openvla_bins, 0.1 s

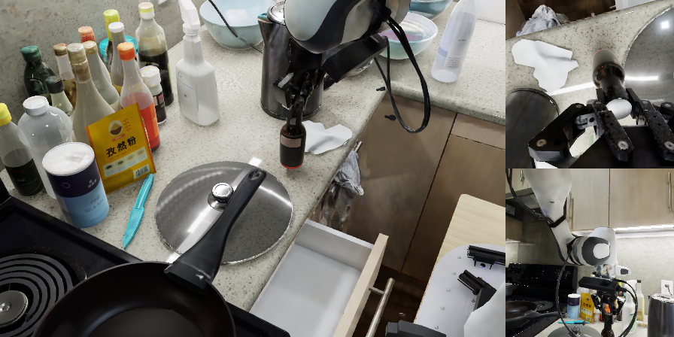R 80 -115 882, -11 66 74, -67 50 -55, 33. Camera 669, 0 -74 -68

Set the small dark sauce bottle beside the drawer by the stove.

129 130 129 128 128 128 0
